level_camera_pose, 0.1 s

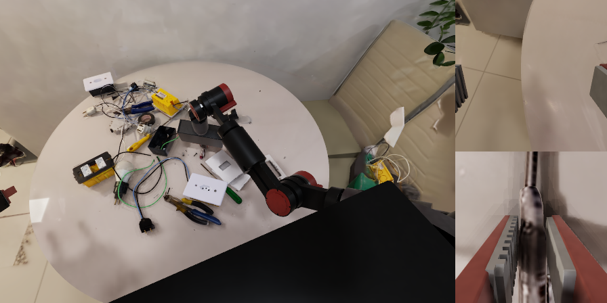R -83 642 482, -4 93 35, 99 10 -14, 14. L -602 527 227, -27 65 71, 93 -1 37, 70. Base. Head -22 55. Camera 658, 0 82 57, 100 0 0
R479661371496593535599510486014 L349632307473565571593499537070 B500500500 E500500

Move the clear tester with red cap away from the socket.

R479660371495593535598510486032 E500499
